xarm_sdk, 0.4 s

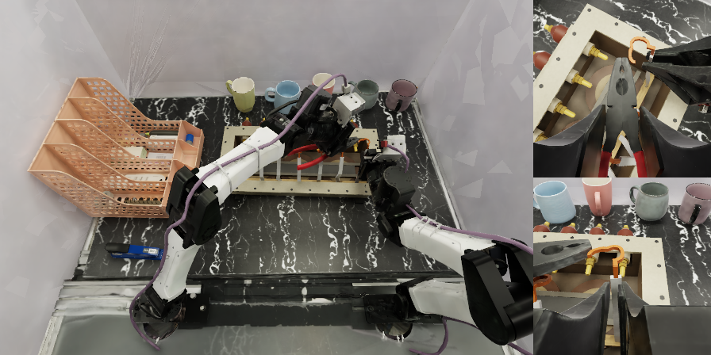R 384 -231 170, 100 1 -7, 1 -100 -1, 10. L 394 -152 208, 34 -79 -51, -90 -43 7, 31. Camera -94 31 847, 51 2 -86, 1 -100 -2
right.set_servo_cartesian([383.9, -230.8, 170.1, -171.4, -86.0, -7.8])
right.set_gripper_position(89)
left.set_servo_cartesian([394.2, -152.0, 207.6, 172.5, -58.8, -58.0])
left.set_gripper_position(292)

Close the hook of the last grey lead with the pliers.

right.set_servo_cartesian([383.7, -230.6, 170.2, -171.2, -86.0, -8.0])
right.set_gripper_position(0)
left.set_servo_cartesian([392.0, -150.8, 210.6, 172.6, -58.8, -58.1])
left.set_gripper_position(38)
